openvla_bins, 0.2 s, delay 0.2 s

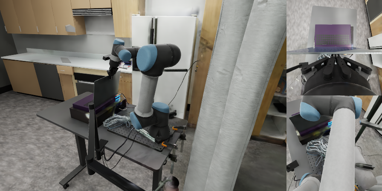R -256 -145 1305, -30 80 52, 43 -37 82, 1. Camera 746, 0 -91 -41

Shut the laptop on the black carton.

119 127 132 128 128 128 1
